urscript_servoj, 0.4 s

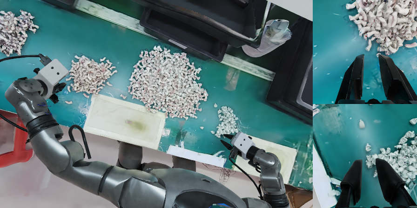R joints 19 -60 -6 -37 7 32 58, 150 -180 47, 18 51 -84, 93 -36 -2, 19. L joints -6 69 11 51 -9 5 -72, 185 418 48, 36 -22 -91, -50 -87 1, 20. Camera 162 241 735, 6 -20 -98, 27 -94 20
servoj([0.3252, -1.0413, -0.0961, -0.6391, 0.1257, 0.5567, 1.0145]) # right
rq_move(194) # right
servoj([-0.1120, 1.2071, 0.1968, 0.8862, -0.1606, 0.0796, -1.2610]) # left
rq_move(192) # left

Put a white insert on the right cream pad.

servoj([0.2768, -1.0319, -0.0299, -0.6404, 0.1031, 0.5882, 0.9881]) # right
rq_move(196) # right
servoj([-0.1339, 1.1927, 0.1806, 0.8877, -0.1499, 0.1030, -1.2365]) # left
rq_move(193) # left
